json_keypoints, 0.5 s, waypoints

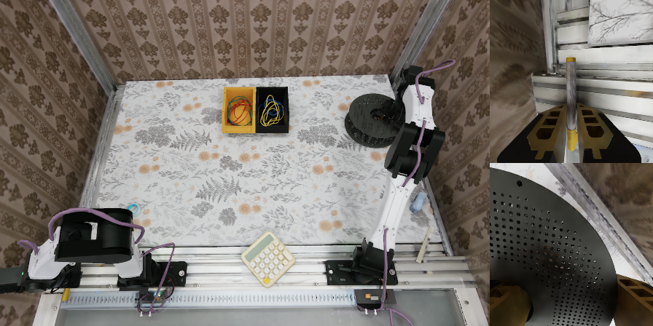R 489 -493 52, 13 -14 -98, -70 -72 1, 78. L 0 547 19, 20 26 -95, 2 -97 -26, 11. Camera -160 3 952, 49 3 -87, 0 -100 -3
{"right": {"points": [472.9, -476.3, 169.4, 522.6, -457.9, 51.1, 454.4, -528.2, 52.1]}, "left": {"points": [-24.2, 516.6, 132.2, 0.4, 532.2, 14.7, -0.4, 562.5, 22.8]}}

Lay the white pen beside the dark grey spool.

{"right": {"points": [432.4, -435.0, 214.7, 476.7, -419.1, 98.1, 432.8, -480.3, 97.4]}, "left": {"points": [-12.9, 493.7, 174.9, 17.9, 526.0, 63.0, 19.3, 544.5, 70.5]}}
